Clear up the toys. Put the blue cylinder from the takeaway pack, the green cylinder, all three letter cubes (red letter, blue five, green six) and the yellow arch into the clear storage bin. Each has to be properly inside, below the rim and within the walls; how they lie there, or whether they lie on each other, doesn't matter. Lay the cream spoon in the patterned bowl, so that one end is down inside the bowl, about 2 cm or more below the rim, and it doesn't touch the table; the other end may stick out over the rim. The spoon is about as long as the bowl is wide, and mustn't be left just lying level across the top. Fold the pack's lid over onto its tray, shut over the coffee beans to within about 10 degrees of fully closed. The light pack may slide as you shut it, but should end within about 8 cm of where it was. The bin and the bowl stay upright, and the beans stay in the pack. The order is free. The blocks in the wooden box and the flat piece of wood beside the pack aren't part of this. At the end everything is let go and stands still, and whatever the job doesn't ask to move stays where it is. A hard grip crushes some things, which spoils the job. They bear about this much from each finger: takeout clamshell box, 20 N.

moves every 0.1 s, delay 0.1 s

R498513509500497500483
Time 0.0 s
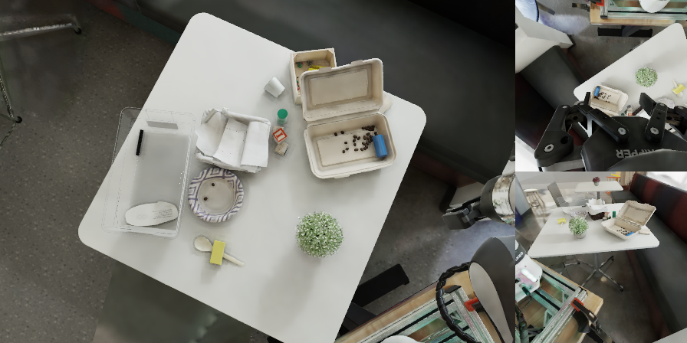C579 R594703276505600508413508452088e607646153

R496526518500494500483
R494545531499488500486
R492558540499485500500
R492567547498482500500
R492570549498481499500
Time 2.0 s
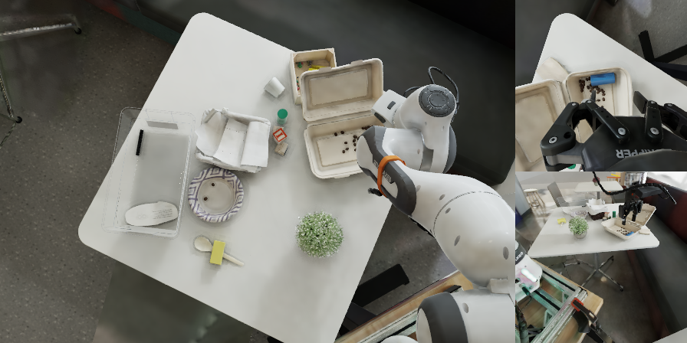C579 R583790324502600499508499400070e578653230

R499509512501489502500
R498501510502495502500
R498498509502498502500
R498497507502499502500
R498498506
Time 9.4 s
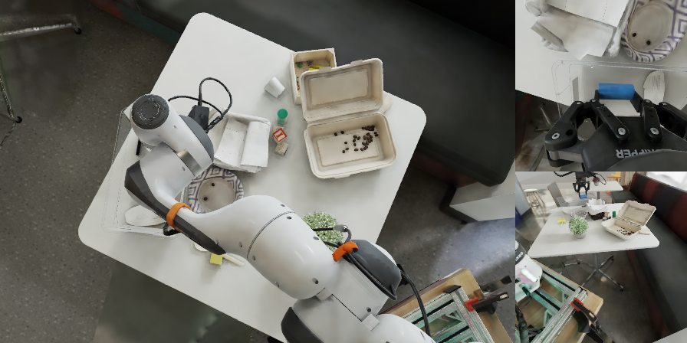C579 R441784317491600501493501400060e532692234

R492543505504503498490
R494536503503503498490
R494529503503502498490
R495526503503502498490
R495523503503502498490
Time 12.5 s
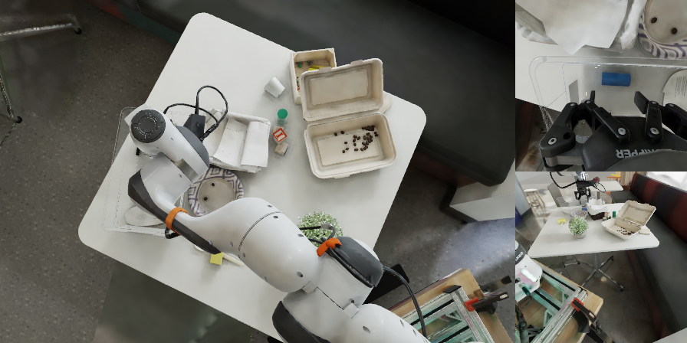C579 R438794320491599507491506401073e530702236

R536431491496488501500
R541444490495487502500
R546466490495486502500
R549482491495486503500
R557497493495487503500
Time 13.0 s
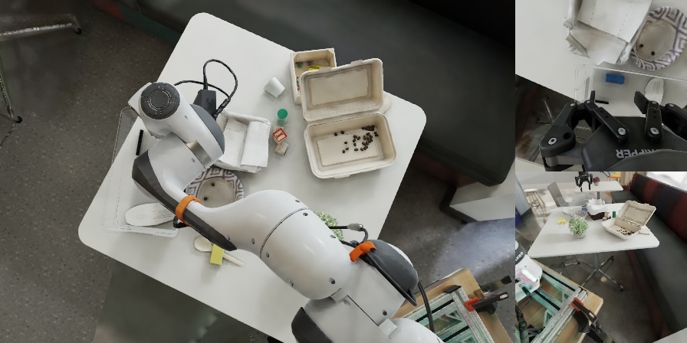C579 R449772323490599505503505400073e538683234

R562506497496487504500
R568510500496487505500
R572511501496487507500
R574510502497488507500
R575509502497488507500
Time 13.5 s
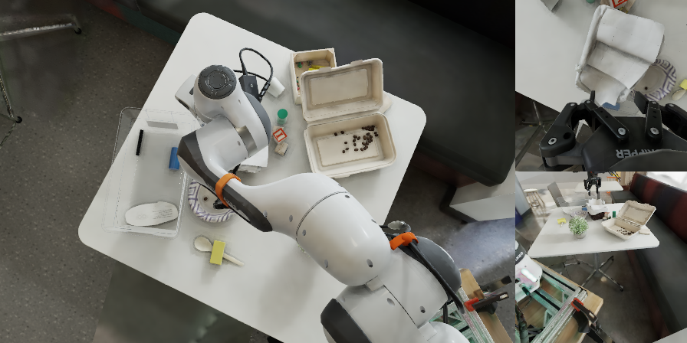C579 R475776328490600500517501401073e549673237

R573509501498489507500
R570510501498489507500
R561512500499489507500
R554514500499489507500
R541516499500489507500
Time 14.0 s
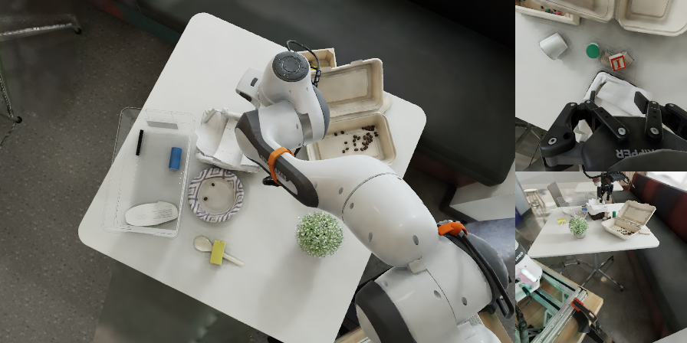C579 R505783334488599495528498404073e561668240

R531518498500488508500
R516519497500489508500
R505521496500489507500
R497515497501492506500
R492509498501495506500
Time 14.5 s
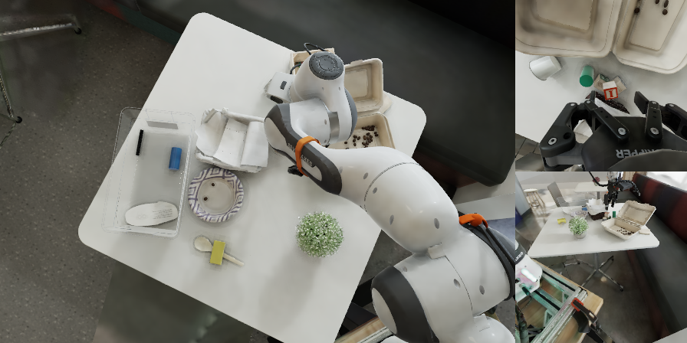C579 R518791334486599491539497408073e567668243

R490503499501497505500
R491499500501498505500
R492497501501498505500
R492497501501498505500
R494498501501499504500
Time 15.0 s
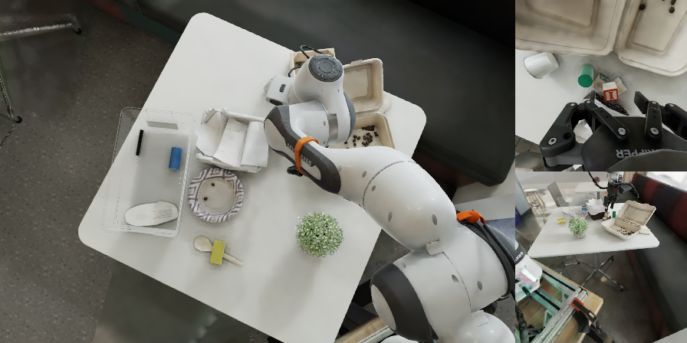C579 R517792334484598490542498409073e567669244

R497499500501499503500
hold
R500500498
R500500498
R500499498
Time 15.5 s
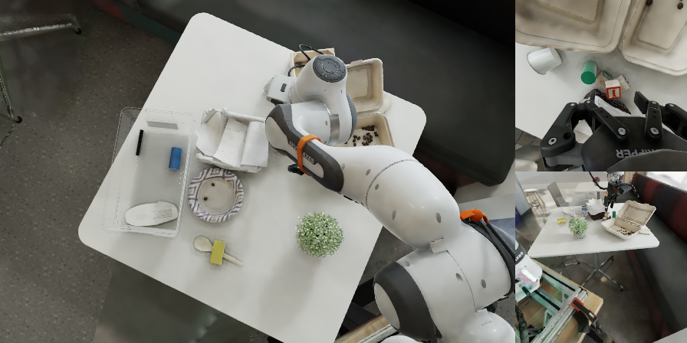C579 R516792335481598491543500410073e568669244

R500499498
R501499499
R501498499
R501498499
R501498499
R501498499
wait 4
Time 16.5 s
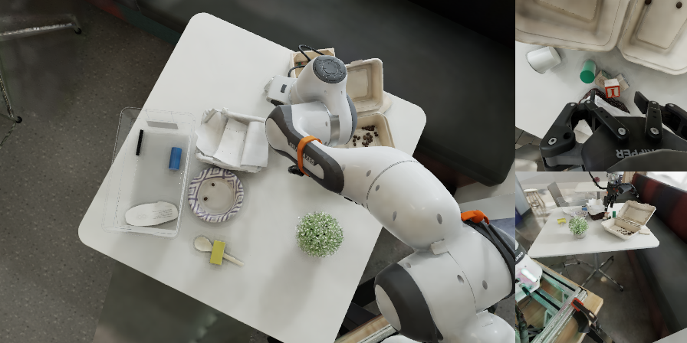C579 R516792334481598491543500410073e568668244

hold
R499507499500500500484
R498513498500500500484
R497518498500500500487
R495522498
R493523500
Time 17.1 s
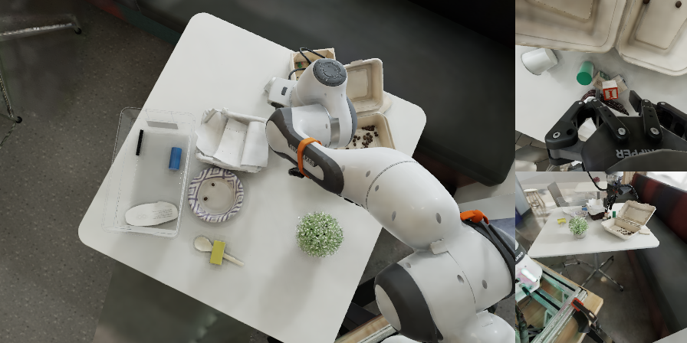C579 R516794333481598491542500409057e568669244

R492522501
R492520502
R493518503
R493513504
R493510504
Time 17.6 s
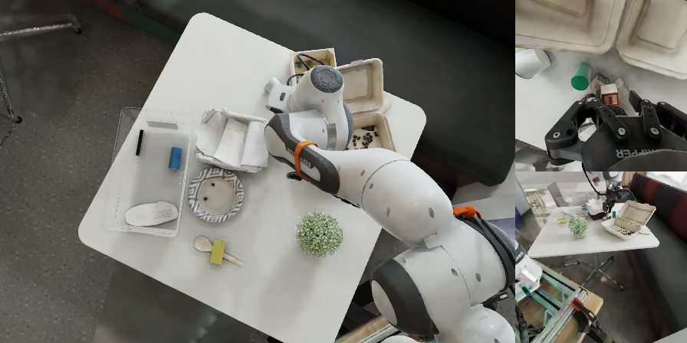C579 R516800332481598491542500409057e567671246

R494507504
R494506504
R494506504
R494506504
R494505504
R495504505
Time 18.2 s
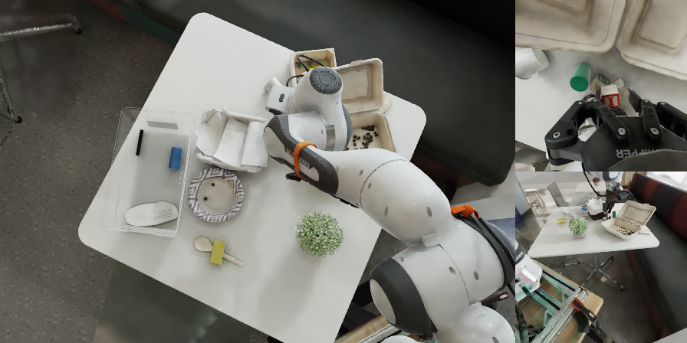C579 R515801332481598491542500409057e567671246

R497502505
R499501504
R500500502
hold
hold
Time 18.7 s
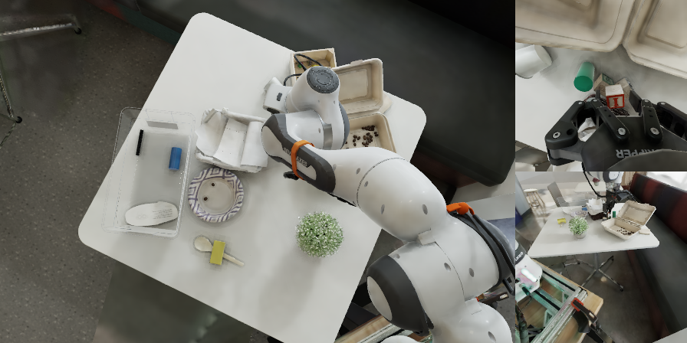C579 R514802333481598491543500410057e566673247

R501499499
R501499498
R501499498
R501499498
R501499498
R501499498
R501499498
R501499498
R501499498
R501499498
R501499498
R501499499
R501499499500500499460
R501500499500500499460
R501500500500500499460
R501499500500500499460
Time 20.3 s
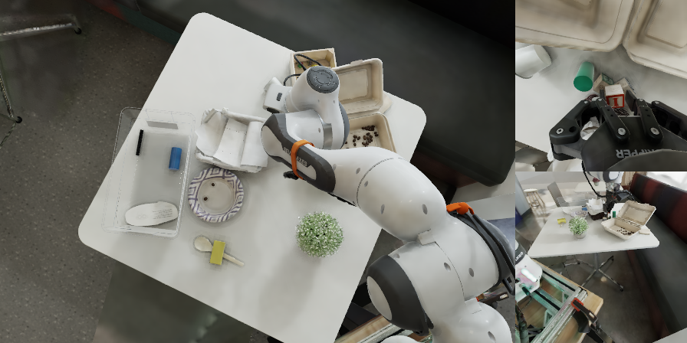C579 R514802333481598491543500410039e566673247

R501499500500500500466
R501499500500500500470
R501500500500500500470
R504484501500501499470
R506469502
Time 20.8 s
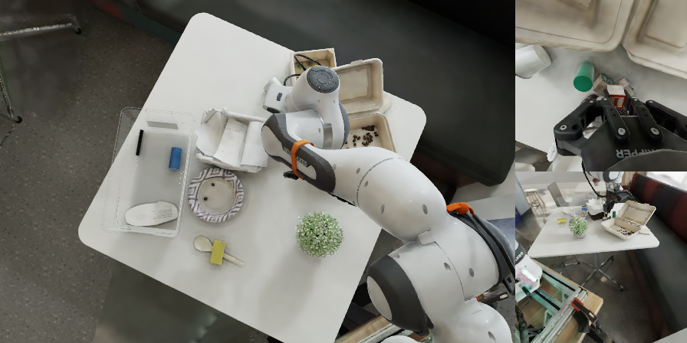C579 R514802333481598491543500410030e566672246

R507446503500504499490
R507429504500506499490
R500423500501508499490
R494424496501509499490
R481439490500510498490
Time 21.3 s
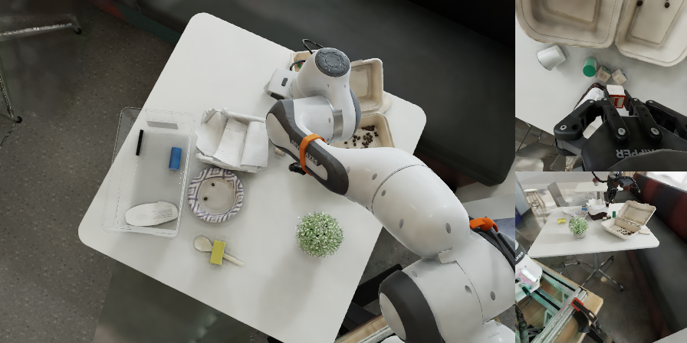C579 R515781334480598492538500408030e568665241

R472453485500510498490
R457472480500510497490
R446485477500510497490
R436499474501510497490
R430507474501510498490
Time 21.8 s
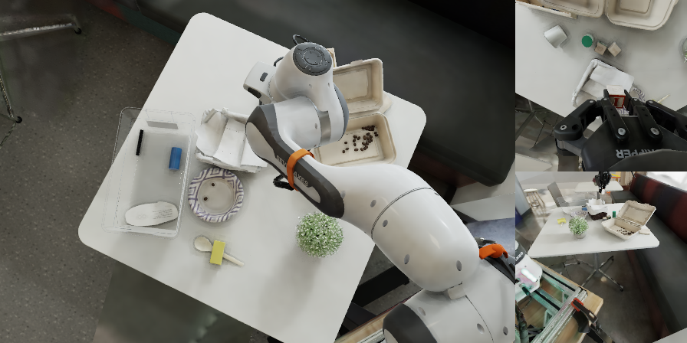C579 R500764327480598493527499404030e566658232

R426511476502509498490
R424515480502508499490
R422519483503508500490
R420522486503508500490
R419525487503508500490
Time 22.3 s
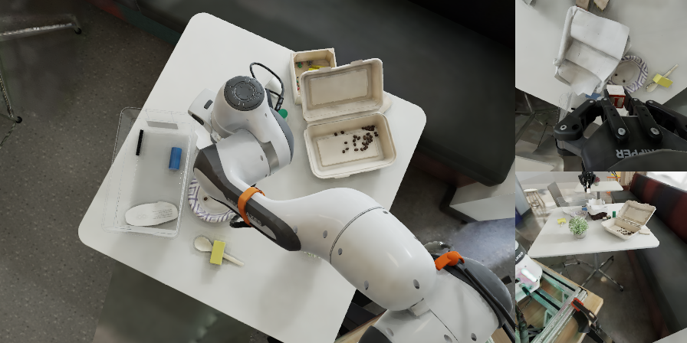C579 R473766312482598494519497402030e556660229

R418526487503508500490
R417529487503509501490
R417532488503509501490
R419537489503510501490
R421541490503511501490
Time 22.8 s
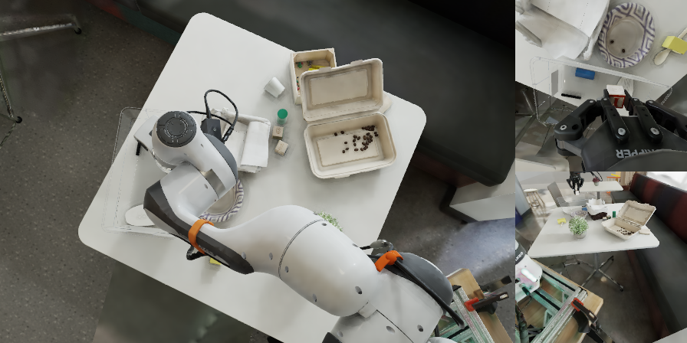C579 R445773300483598496510498401030e543671229

R429546494503512501490
R437550497503512500490
R451551503503511500490
R462552507503511500490
R475549510502509500490
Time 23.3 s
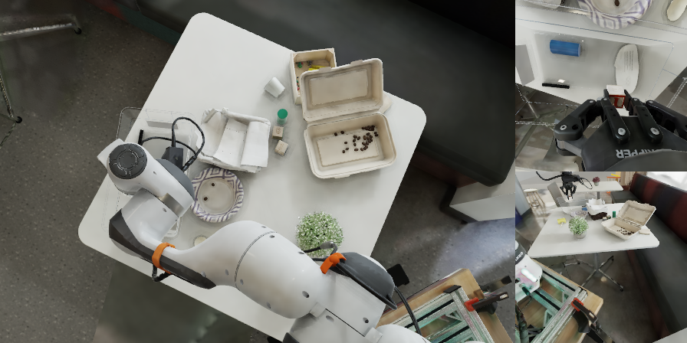C579 R424788292483599498498498400030e530687228

R484545513502508501490
R490539513502506501490
R492535513503504501490
R492530512503503502490
R492528511503503502490
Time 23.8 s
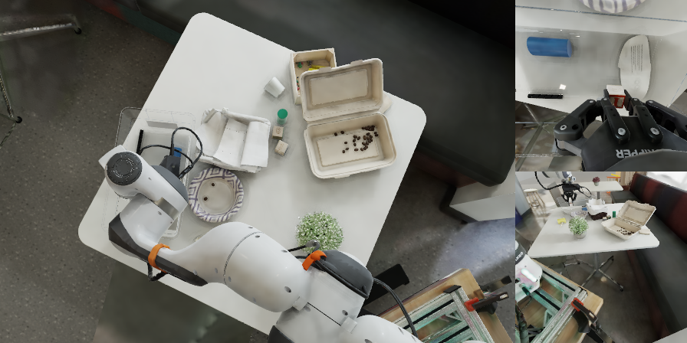C579 R420801292485599499492498400030e525700229

R493521510503503502490
R493515510503502502490
R493510509503502502490
R494507509503502502490
R495507508503502502490
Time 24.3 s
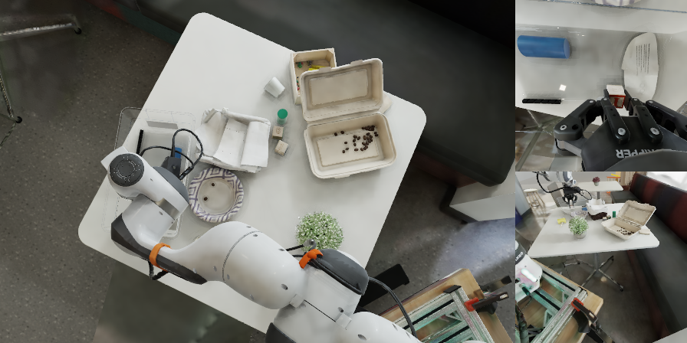C579 R420805293484599499492498400030e524704230

R495508508503502502490
R496508506
R497507504
R498504503
hold
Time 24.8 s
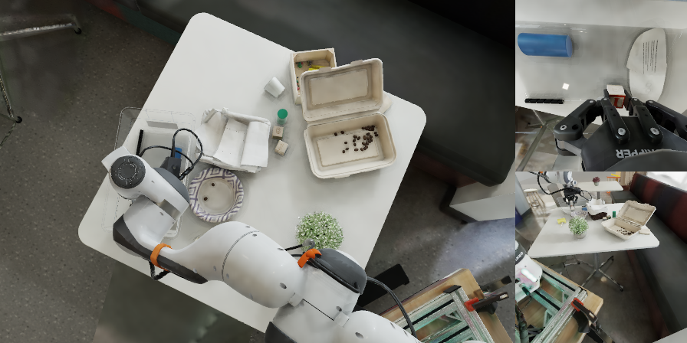C579 R419808295483599502490500400030e524705230

R499498500
R500497500
R501498499
R501499499
R502500498
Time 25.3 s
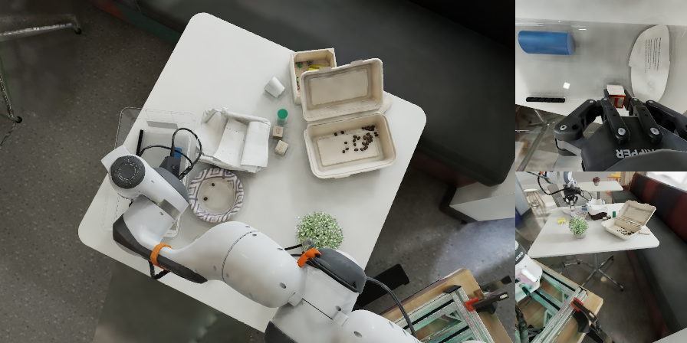C579 R418808295482598502490501401030e524706230

R502500498
R502500498
R502500498
R502500498
R502500498
R502500499
R502500499
R502499499
R502499499
R501498499
R501498500
R501498500
R501498500
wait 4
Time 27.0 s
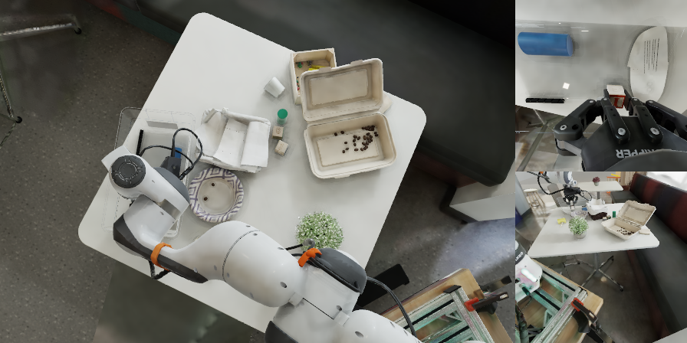C579 R418807295482598502490500401030e524706230

hold
hold
R500500500500500499514
R500500500500500499513
R500499500500500500513
R500499500500500500506
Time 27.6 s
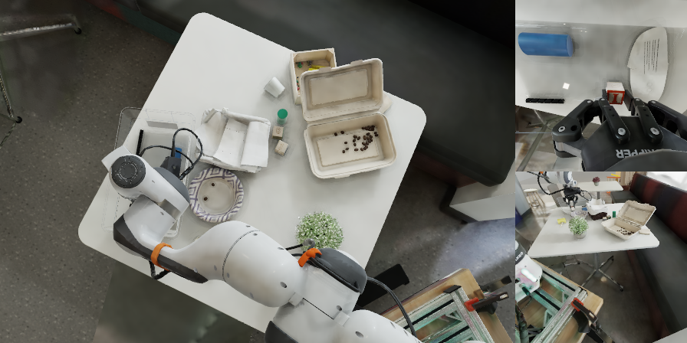C579 R419807295483598502490500401039e524705230

R501484499
R502470499
R509450500499502499500
R517437500499503498500
R532436503499505498500
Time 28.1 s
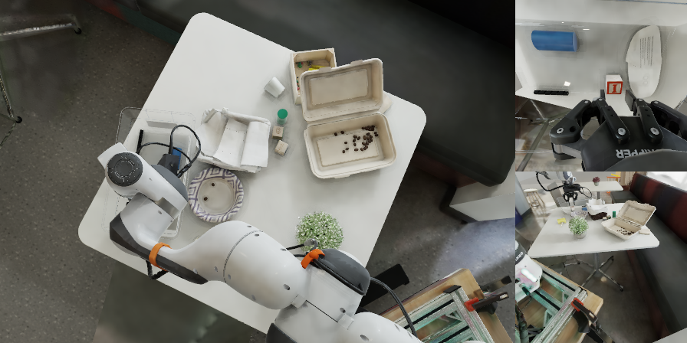C579 R418799296482598503490501401042e526700230

R545441506499506498500
R564456510499507497500
R577467512498507497500
R585476514499507497500
R588480516499506499500
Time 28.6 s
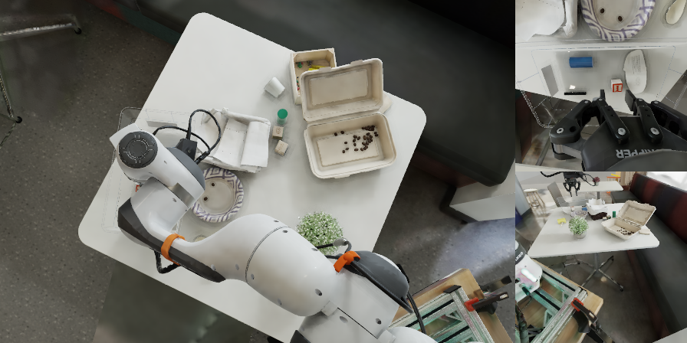C579 R434779301485599503483500401042e535680229

R587483517500505500500
R585484517500505501500
R583485516500505502500
R581487517500505502500
R580490518501506502500
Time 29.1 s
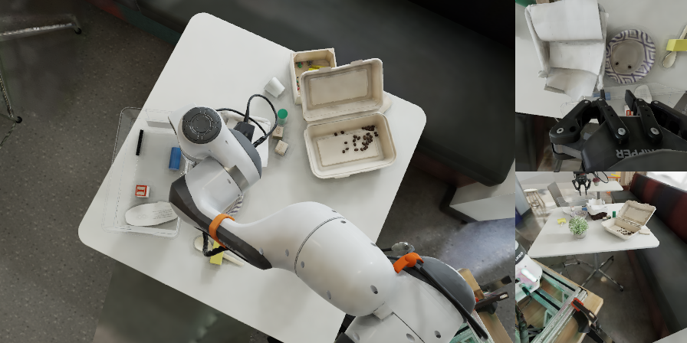C579 R467773310489599502476499403042e550663228

R579494520501506503500
R577501521501507503500
R576507522501507503500
R569519523502508502500
R562528523502508502500
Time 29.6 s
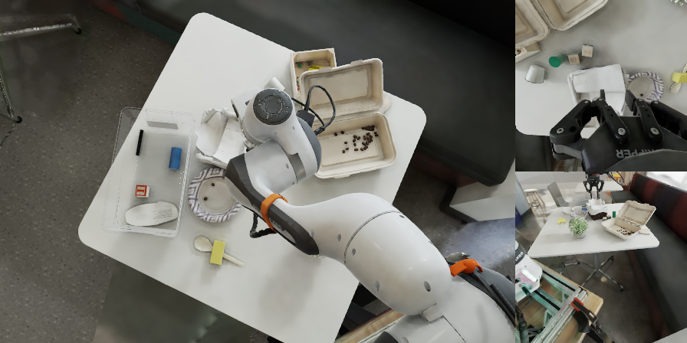C579 R499774318491600502468499405042e562656227

R547539520502508502500
R535547519502508502500
R519550517502507502500
R509551517502506502500
R500545517502505502500
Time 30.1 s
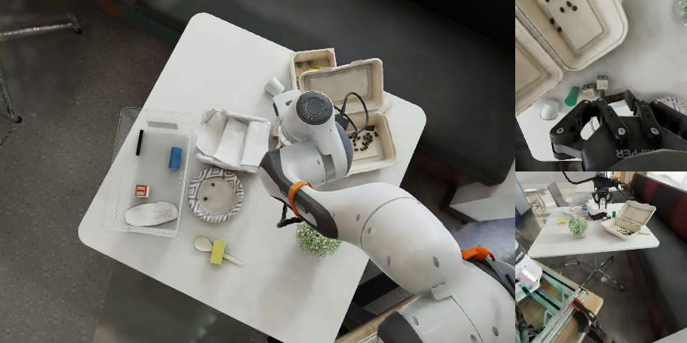C579 R517788321492600502460499409042e565657231

R497539517503504502500
R495525518503503502500
R494513518503503502500
R493505518503503503500
R492501518503503503500
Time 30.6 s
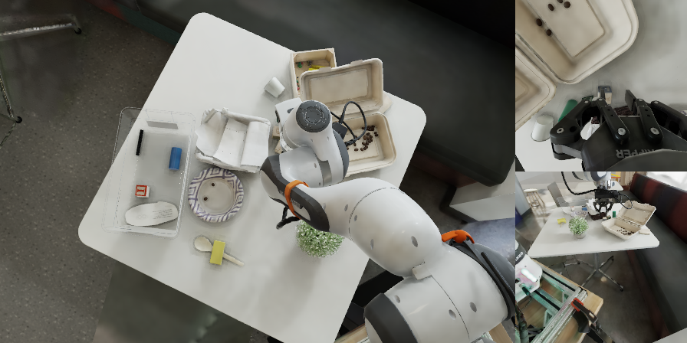C579 R519799321493600502458498409042e562662235

R493501518503503503500
R493501517503502502500
R495503514502502502500
R498504510
R500504506
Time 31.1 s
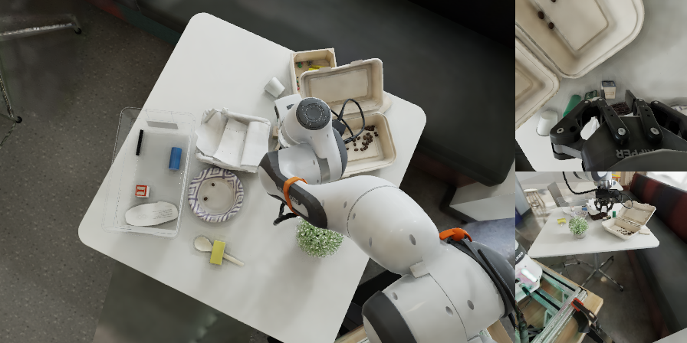C579 R517799324491600504456499410042e562663236

R501502503
hold
R500498499
R500498499
R500498498
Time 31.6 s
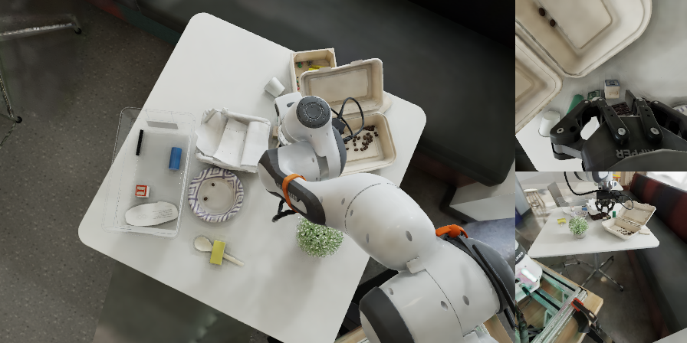C579 R517800326490599504455500411042e561665237

R501498498
R501498498
R501498498
R501498498
R501498498
R501498498
R501498498
R500498498
R500499497
R501499497
R501500497
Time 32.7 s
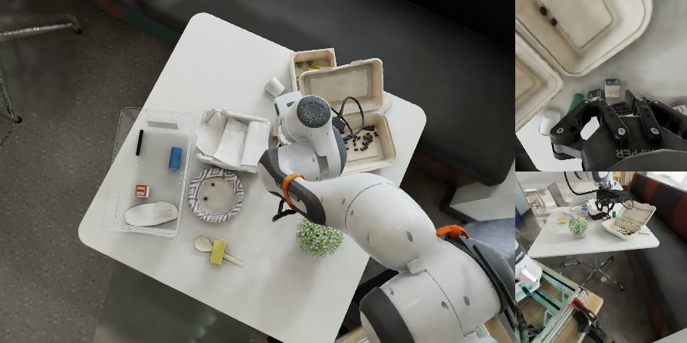C579 R517800326490599505455500411042e561664237

R501500497
R500500498
hold
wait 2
R499507500500498499514
R499513500500497499514
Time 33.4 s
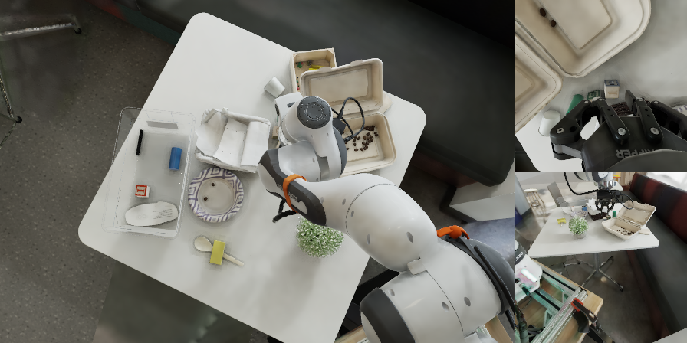C579 R517800326490599504455500410044e561664237

R498518501500497500512
R498523503
R497524506
R495524508
R494522510
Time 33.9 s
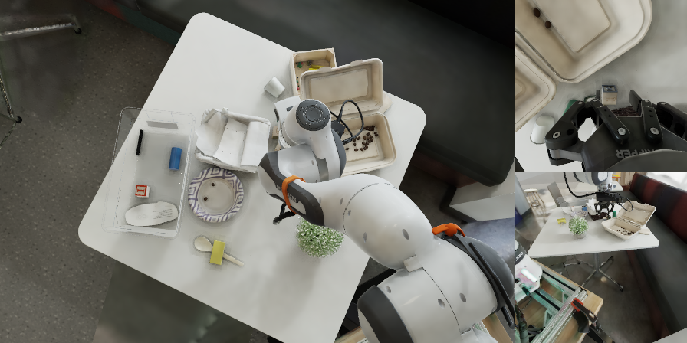C579 R518804323492600502458499409057e560666238

R493520511
R492515512
R492511512
R492509512
R493508512
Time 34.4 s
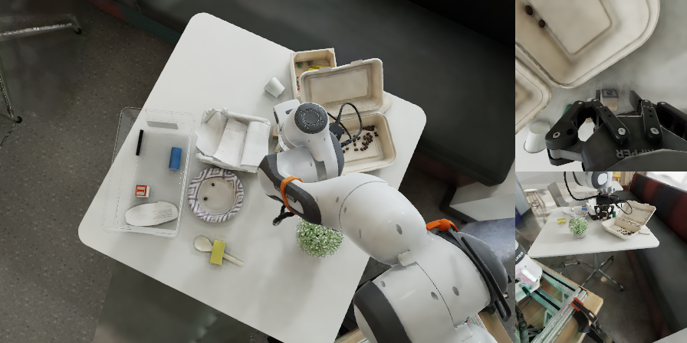C579 R518807323492600502458499409057e559668239

R493508511
R493508511
R495508509
R497506507
R499503505
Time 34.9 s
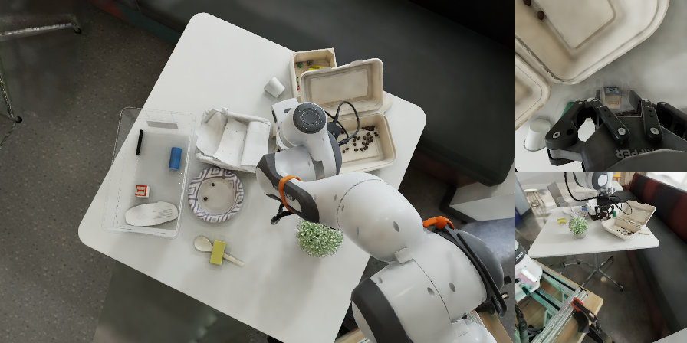C579 R516809325491600504458500409057e559669241

R500500503
hold
R500498499
R500498497
R500498497
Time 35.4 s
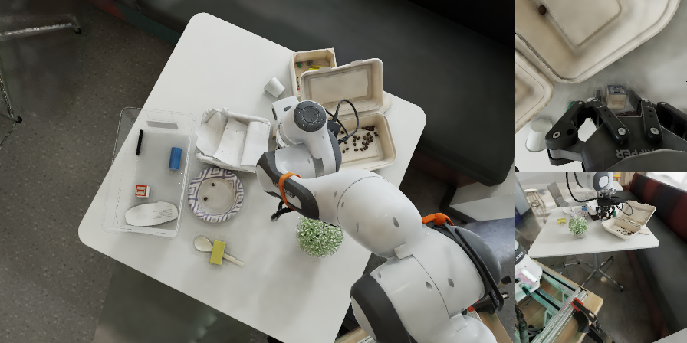C579 R516810327490599504458500409057e559670242

R501498497
R501499498
R502498498
R502498498
R502499498
R502499498
R502499498
R502499498
R502499498
R501498498
R501498498
R501499499
hold
